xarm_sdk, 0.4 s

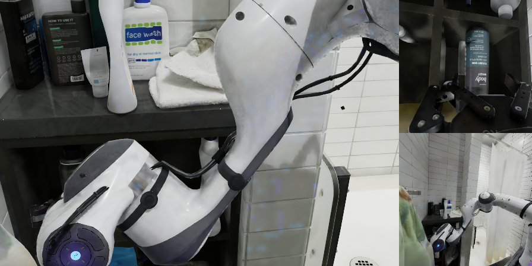R 623 490 125, 90 -2 -44, 2 100 0, 88. Camera -39 474 599, 84 -28 -47, -31 -95 0
arm.set_servo_cartesian([623.3, 490.2, 125.4, -179.4, 63.8, 179.4])
arm.set_gripper_position(850)

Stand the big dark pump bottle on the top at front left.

arm.set_servo_cartesian([662.0, 494.0, 120.1, -179.3, 63.9, 176.6])
